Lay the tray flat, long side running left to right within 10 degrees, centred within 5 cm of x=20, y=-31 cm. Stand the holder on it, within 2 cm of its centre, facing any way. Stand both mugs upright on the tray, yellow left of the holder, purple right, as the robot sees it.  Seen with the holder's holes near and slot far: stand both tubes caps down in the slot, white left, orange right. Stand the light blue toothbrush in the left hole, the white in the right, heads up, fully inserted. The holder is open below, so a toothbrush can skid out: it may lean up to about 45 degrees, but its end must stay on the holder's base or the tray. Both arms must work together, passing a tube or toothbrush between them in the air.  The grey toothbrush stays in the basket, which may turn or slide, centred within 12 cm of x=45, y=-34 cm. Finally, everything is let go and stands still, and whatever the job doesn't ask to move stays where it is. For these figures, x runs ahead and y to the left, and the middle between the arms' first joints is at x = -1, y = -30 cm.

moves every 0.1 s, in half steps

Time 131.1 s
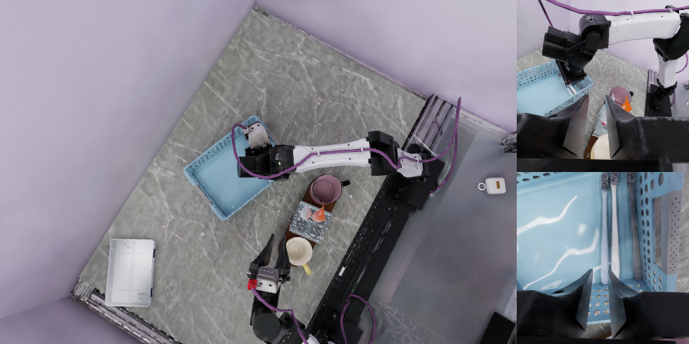C581 R503795307475587542587502549022 L515732249516497599595474484026

R501552502493498492500
R503556505494500490500
R503556505494500490500
R501556506493500492500
R501552506493500492500
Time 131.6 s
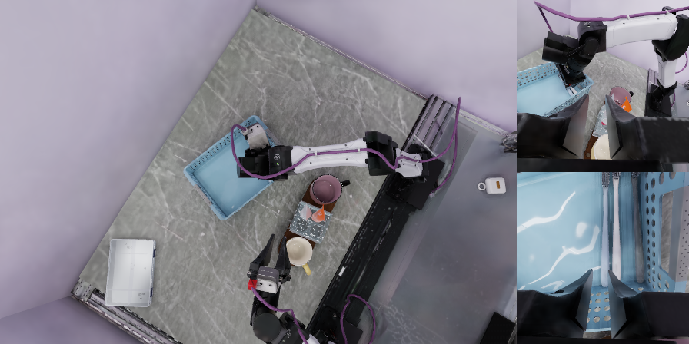C581 R503798306476588540587502549022 L515732249516497599595474484026

R501544506496500493500
R500536507496500493500
R500534507496500493500
R501536506496500493500
R501534506496500493500
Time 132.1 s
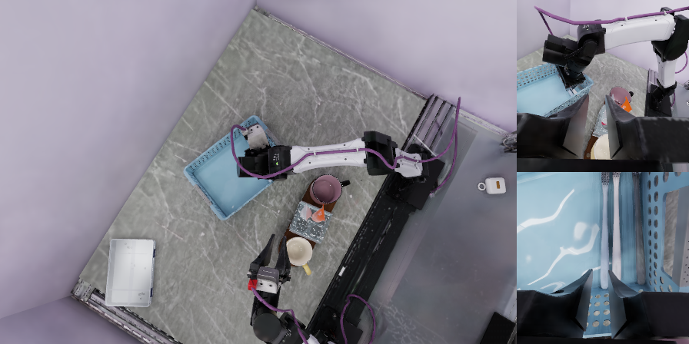C581 R503800306476589539587501549022 L515732249516497599595474484026

R501530506497500495500
R500518504
R500506500
hold
hold
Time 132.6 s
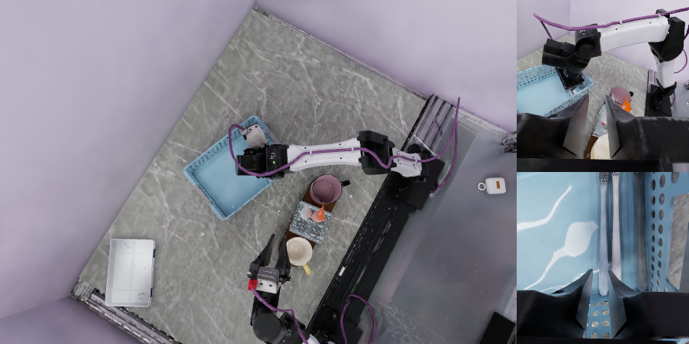C581 R503804307478590538587501549022 L515732249516497599595474484026

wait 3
R500496500
R499496498
R499496498
R500500500
R503506501
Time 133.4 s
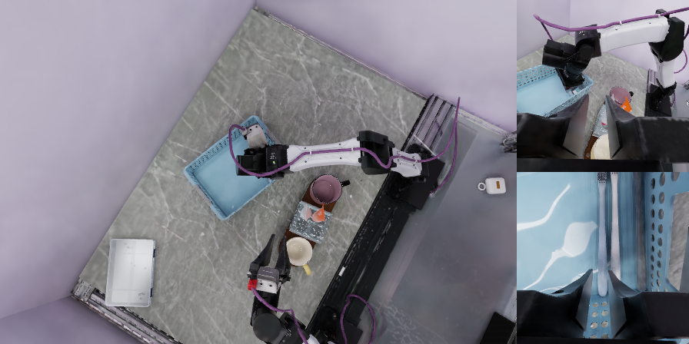C581 R504804307479590538587500549022 L515732249516497599595474484026

R503512501
R501514502
R496510500
R496512500
R497508502
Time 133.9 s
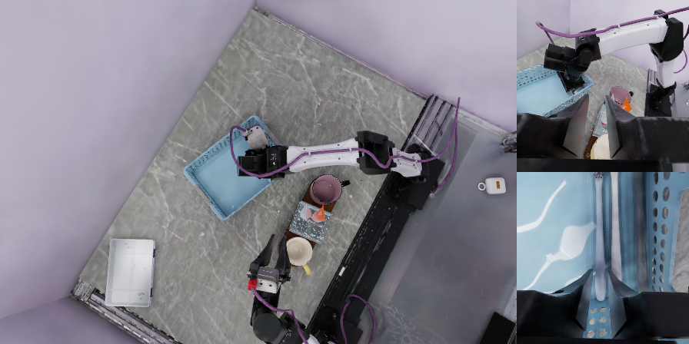C581 R504807307479590538587500549022 L515732249516497599595474484026

R497506502
R496502500
hold
hold
hold
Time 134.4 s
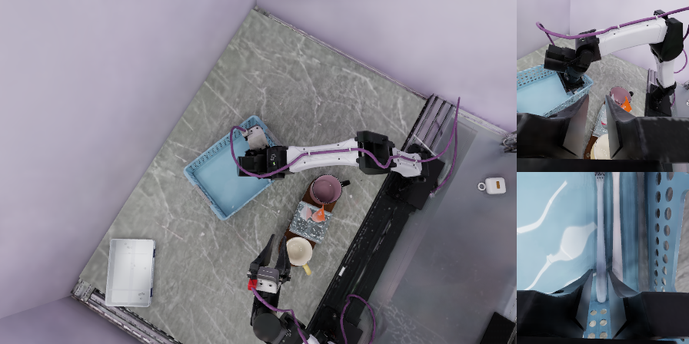C581 R504808307478590538587500549022 L515732249516497599595474484026

R498500501502502499477
R501500502502502499477
R500500500502502499486
R501500502502502499487
R501500502502502499487
R499486505512502504490
R495474508522502510490
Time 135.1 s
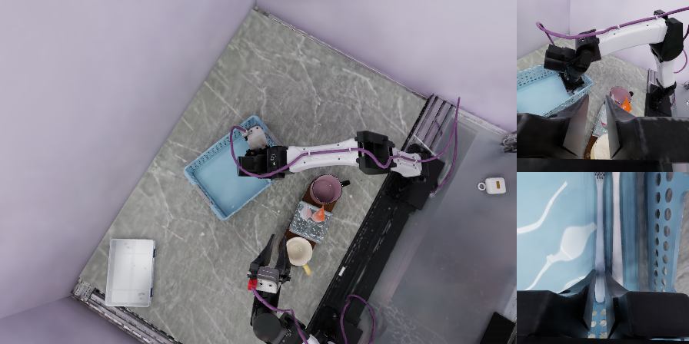C581 R504808307478590539587500549013 L515732249516497599595474484026

R493460511531502516490
R491450512539502521490
R492424514544504527490
R492402517546504530490
R492376517549506534490
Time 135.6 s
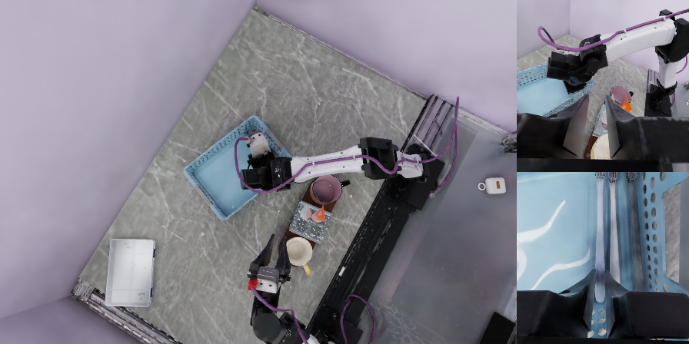C581 R504805308474580554586495551013 L515732249516497599595474484026

R490354515547506539490
R490366515541506536490
R497370514540506534490
R499374514541506533490
R502392515537506529490
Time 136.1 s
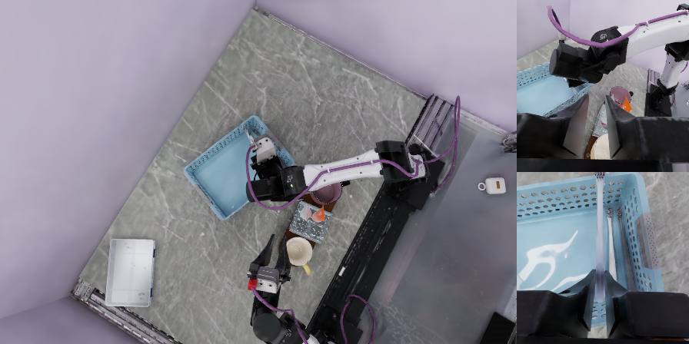C581 R503786308462560571587496550013 L515732249516497599595474484026

R507382508537496534490
R512372504539488537490
R512388504531490532490
R503390498526486536490
R497400495522482536490
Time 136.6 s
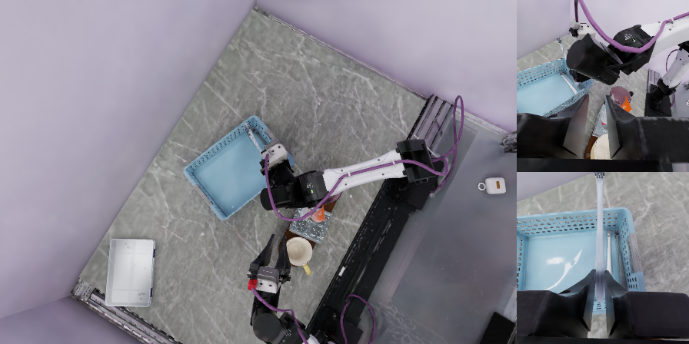C581 R506773307450542576583498556013 L515732249516497599595474484026

R512420493521474534490
R512416486519468535490
R508406479516462542490
R502400473514458546490
R504408467513452544490
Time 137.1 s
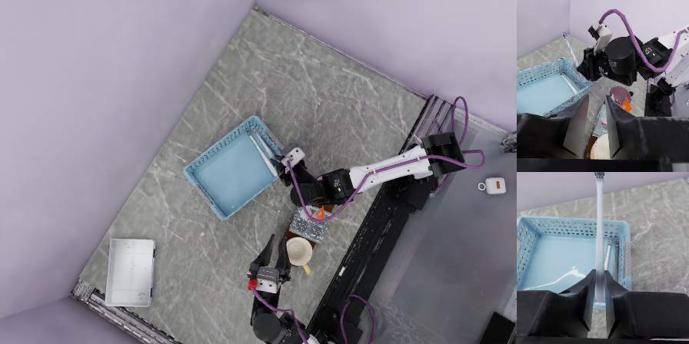C581 R512767306433527569571499570013 L515732249516497599595474484026

R503416463512448542490
R500424462509450539490 L502508529496500500500
R498428462507454538490 L505514558491500501500
R499432463506456536490 L506522583489502502500
R498438471504466533490 L497516572490498503500
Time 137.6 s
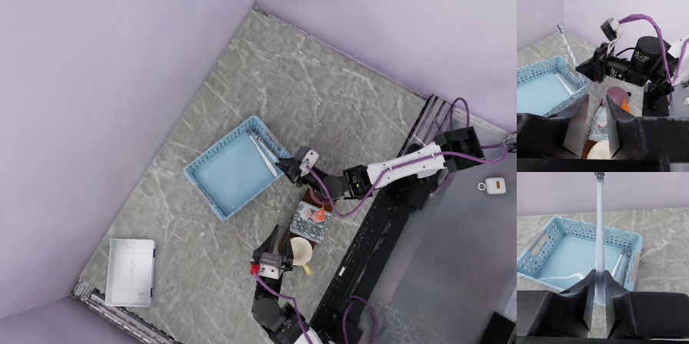C581 R514763302416515551552502585013 L518735256520501598594472481026

R502444473504466530490 L490516572491494505500
R504444472505466532490 L489514574492494507500
R511448472505464532490 L494512590492496510500
R508448479503470528490 L493512572494496509500
R507444481503470531490 L491514571494496509500
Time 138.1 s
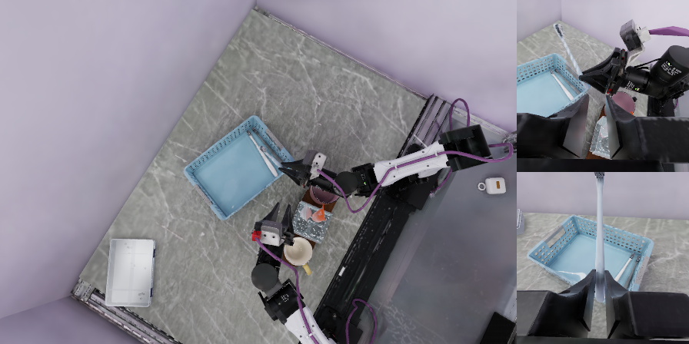C581 R516763298408508538538502593013 L518740270520508598594470483026

R506444480503472531490 L491510566494496509500
R512452481504472530490 L495506573496498509500
R509452480503472528490 L498508567495498508500
R508448483503476528490 L497506553497498507500
R512446481504470530490 L493498535500498507500
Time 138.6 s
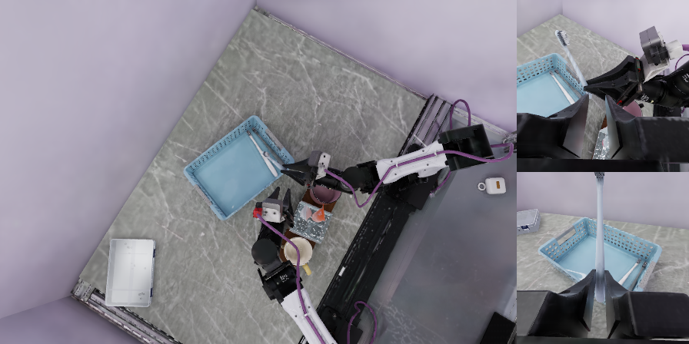C581 R518763296404502526526502596013 L519743280519513597594470485026

R517448478505466532490 L493492523502498508500
R520452476506464534490 L494490513502498508500
R514448477504470530490 L496488512504500507500
R514444473504470533490 L497488511504500507500
R515444475505470532490 L497486511504500507500
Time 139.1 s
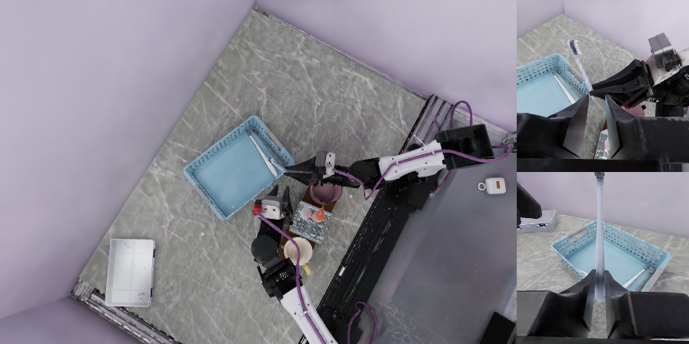C581 R520763294401495513513501599013 L518743281518514597595471486026

R519452477505468532490 L499488510504500507500
R520456476507468531490 L498494508
R514456477505474527490 L498500504
R511458479505480523490
R508464483504486518490
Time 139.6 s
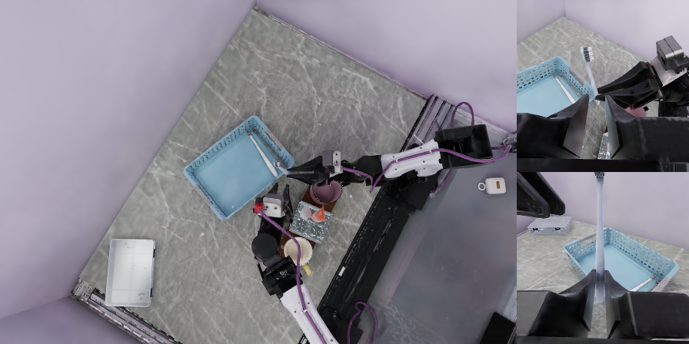C581 R522761292401487501501500600013 L518743283518513597595474486026

R507468489503490517490 L500496500
R508472493504492514490 L500494500
R508474493503494512490 L500496500
R506478494502494511490 L500496500
R504480495501496509490 L500496500
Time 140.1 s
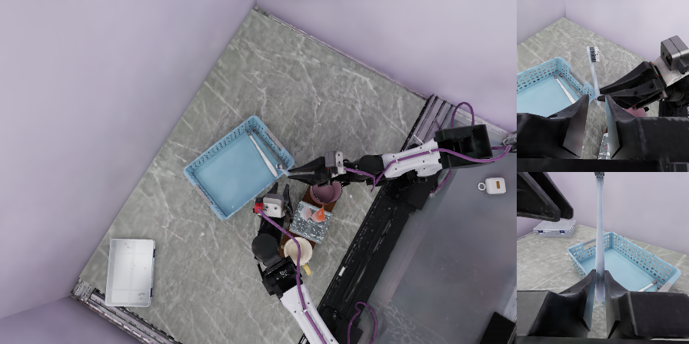C581 R522759291401483498498499600013 L518743283518513597596474486026

R503484498500498507490
R503490501
R501494502
hold
hold
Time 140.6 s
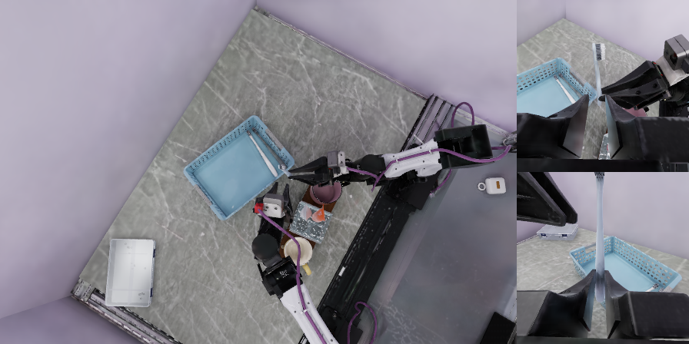C581 R523758291402481497497499600013 L518743283518513598596474486026

hold
L504500514497500499500
L506502529
L505502527
L504512530493502497500
L500516528493500497500
L499512526493500497500
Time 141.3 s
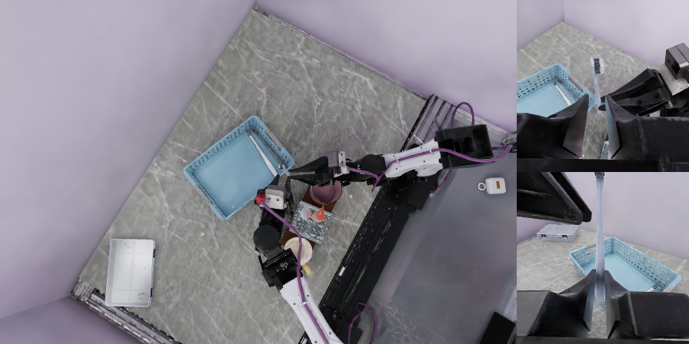C581 R523757291402480497497499600013 L519741288519512597596475484026

L505514523493500497500
L504516518493500497500
L503516517493500497500
L503518517493500497500
L503518520493498497500
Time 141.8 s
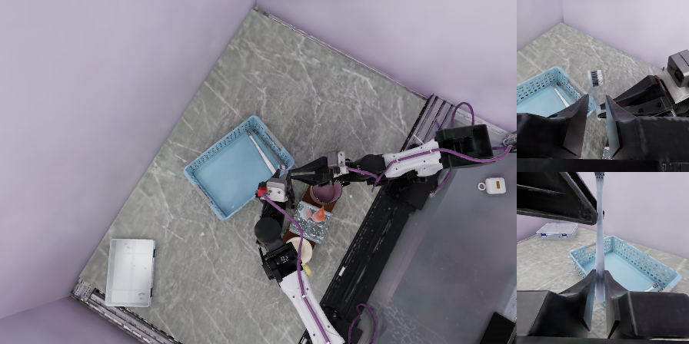C581 R523758291402481497497499600013 L519742292520512597596476484026

L504516518493500497500
L504514514495500496500
L501514506495500496500
L499514503495498496500
L499512503495498496500
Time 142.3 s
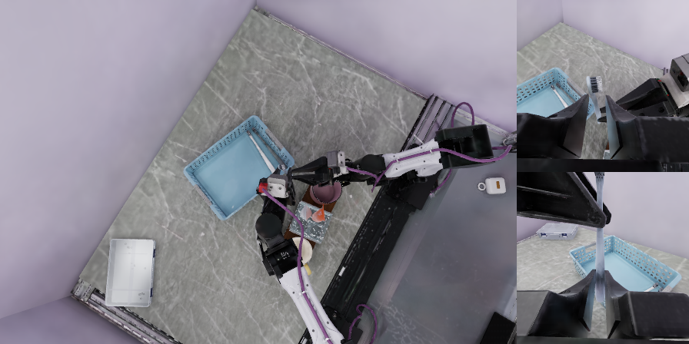C581 R523758291402481497497499600013 L520742294519513597596476484026

L501512502495500496500
L501512502495500496500
L503512501
L500510500
L502506499
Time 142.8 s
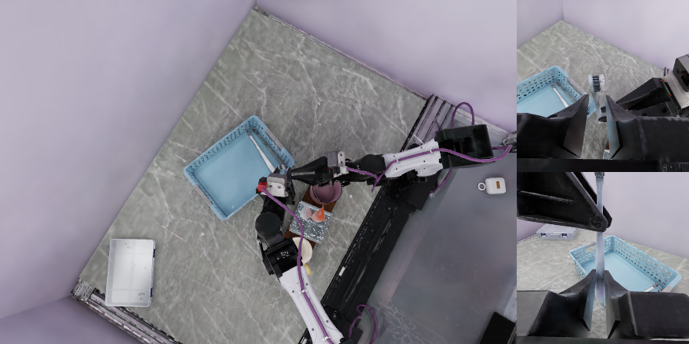C581 R523758291402481497497499600013 L520743294519514597596475485026

hold
hold
hold
hold
hold
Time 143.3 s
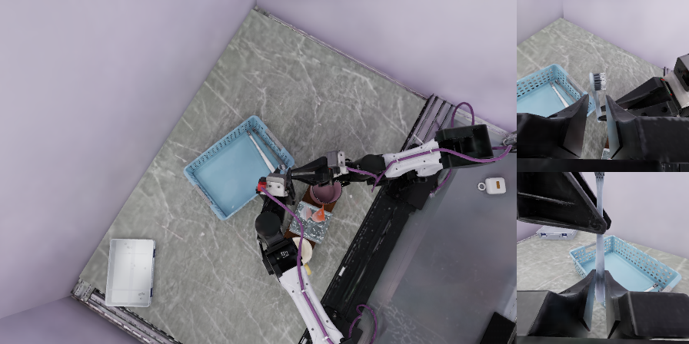C581 R523758291402481497497499600013 L520744294519515597595474485026

L500498500501500502474
L500498500501500502474
L500498500501500502484
L498498501501500502495
L498498501501500502495
L500498500501500502495
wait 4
R500500500500500500521
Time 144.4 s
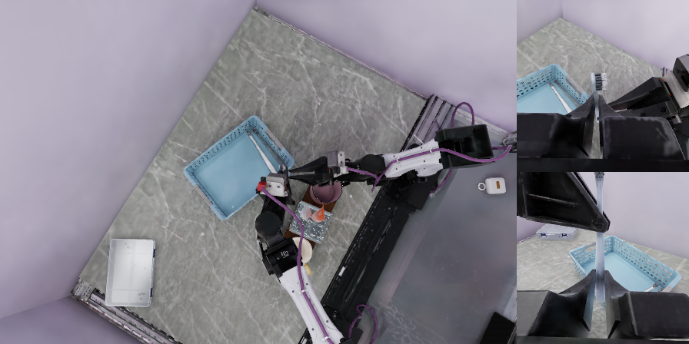C581 R523758291402481497497499600013 L520744294519515597595473485006

R500500500500500500521
R500500500500500500519
hold
R502504499
R502504499
R502504499
R523508500
R545512501
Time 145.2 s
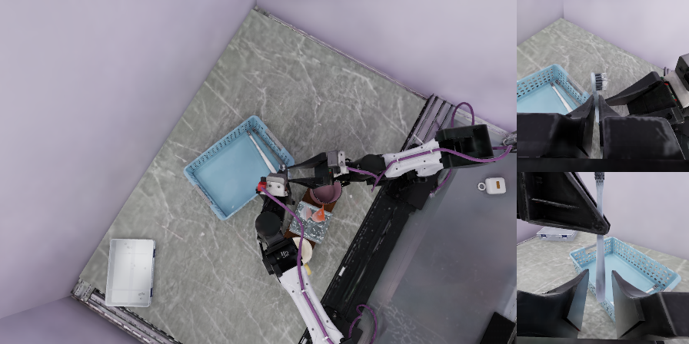C581 R523757291402480497497499600033 L520744294519515597595474486006

R573520505499502498500
R590532506499504494500
R571534506498504492500
R541536510495508484500 L501494471502500503495
R516548518493512474500 L504490441505500509495
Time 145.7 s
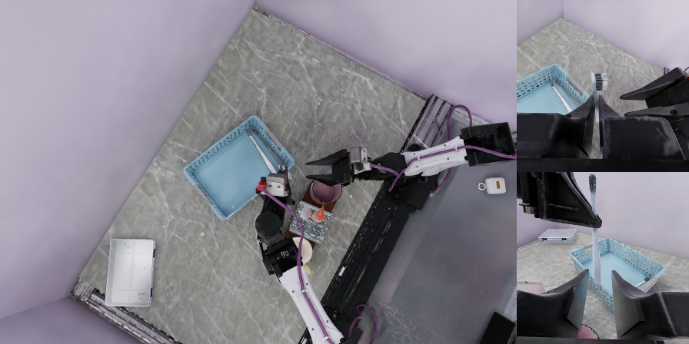C581 R535755294403477501501501600033 L520745293519515597595474486006

R506562522492514467500 L504486422505500511495
R503562528488518465500 L507472407509500515495
R496558533484522463500 L500462404513502518495
R492550533485522464500 L503478409508502514495
R491544538483526464500 L508490409507504515495
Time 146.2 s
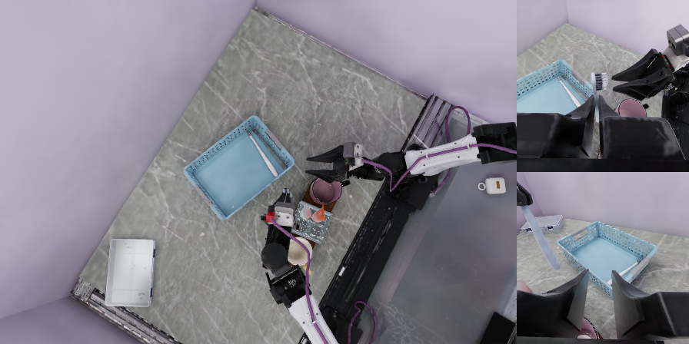C581 R535760299401492513512506599033 L521739277516511598598483486006

R491550547481530460500 L512496408504504514495
R495550543483526464500 L513506424502504511495
R498552543483528464500 L524512424502504511495
R501556544482528462500 L536524424502504511495
R500550538484526465500 L535534434500502507495
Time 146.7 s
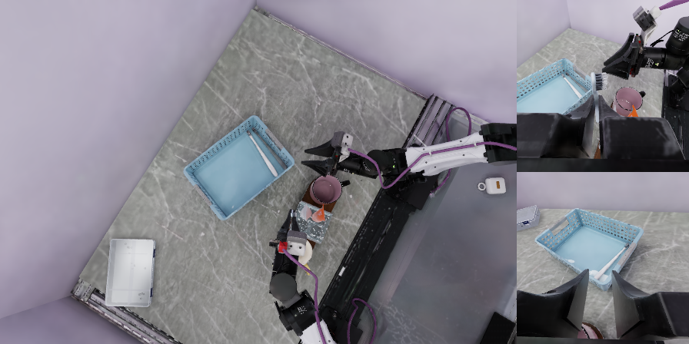C581 R533763306404509528529512595033 L525738263516508598598492485006

R499548540484526465500 L546538444500502507495
R500558538484526463500 L555544460500502507495
R502560538484526463500 L557556467
R501558544482530459500 L540542481
R502560550478534457500 L511520491
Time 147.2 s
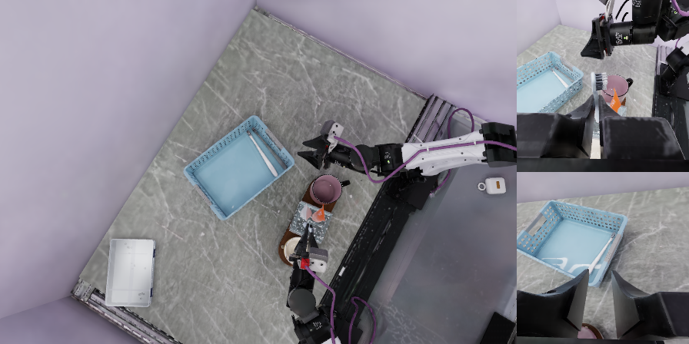C581 R531766314412526540545514588033 L536744256519507598598496481006

R501560556476538453500 L492510498501492502495
R505566558477540451500 L492514498
R511570557476540449500 L495514499
R515572556476540449500 L496514498
R521562539482530459500 L499508498
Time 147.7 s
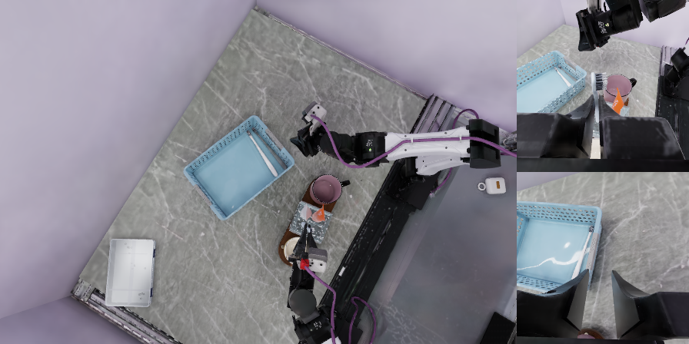C581 R527771325430549552565513575033 L535745256516507598599496484006

R524558532483528461500 L499504498
R527556528484526463500
R518548534485528464500
R518544526490522471500
R524542520492520472500
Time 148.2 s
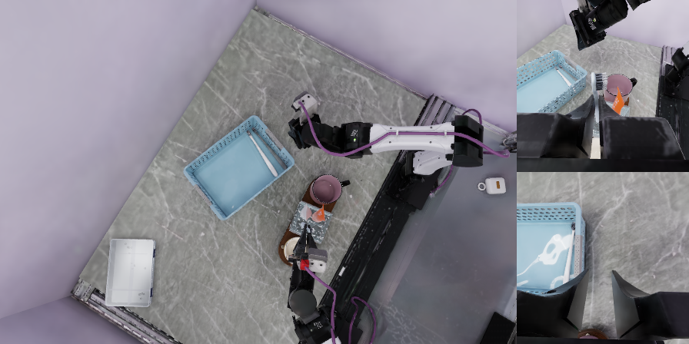C581 R527775330445562555576509565033 L535745256516507598599496484006

R525540518493518474500
R520536521494518475500
R517534525493518476500
R521536523493518476500
R518534522493518476500
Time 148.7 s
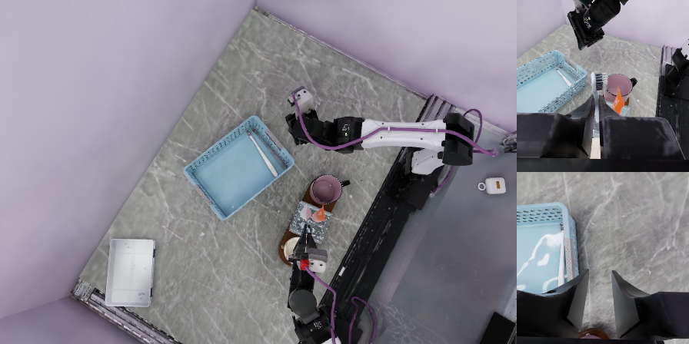C581 R527777334454569557581506559033 L535745256516507598599496484006

R517532513495514480500
R520530506496510482500
R523528503498506485500
R520524502499506487500
R516522504500506488500
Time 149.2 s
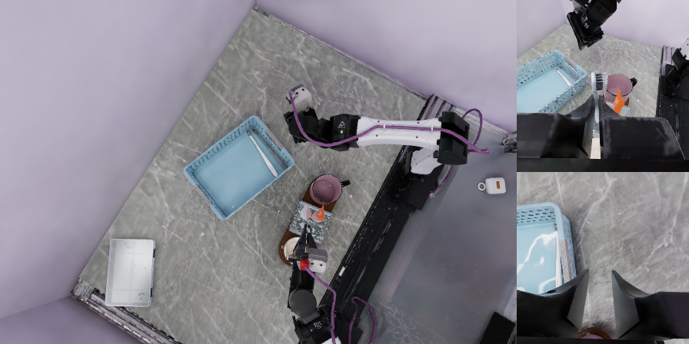C581 R528779334459571557583504556033 L535745256516507598599496484006

R516522504500506488500
R514520503501504490500
R509514504502504492500
R505506504
hold
